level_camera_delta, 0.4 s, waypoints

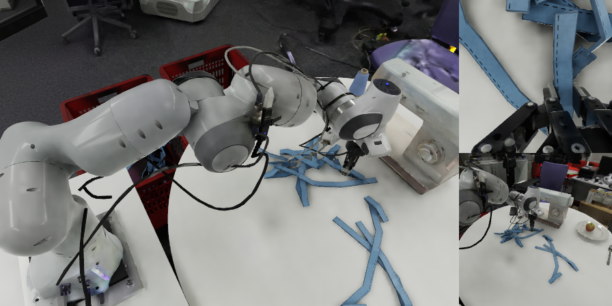R 379 829 612, 0 100 0, 54 0 84, 20. Camera 843, 0 77 64, 100 0 0

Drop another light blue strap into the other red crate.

R497465500500500500480
